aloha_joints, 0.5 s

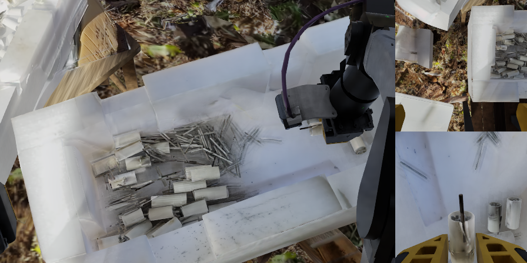R joints -28 120 87 -58 -8 -108, 352 -310 98, 5 13 -99, 98 -18 2, 20. L joints 13 78 98 -83 7 11, 279 193 377, 47 -1 -88, 0 -100 2, 93. Camera 67 8 887, 40 -14 -91, -33 -94 0
[0.228, 1.358, 1.710, -1.447, 0.118, 0.186, 1.00, -0.481, 2.094, 1.518, -1.012, -0.140, -1.879, 0.21]

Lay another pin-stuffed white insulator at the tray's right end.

[0.228, 1.358, 1.710, -1.447, 0.118, 0.186, 1.00, -0.567, 2.181, 1.528, -0.958, -0.141, -2.005, 0.14]
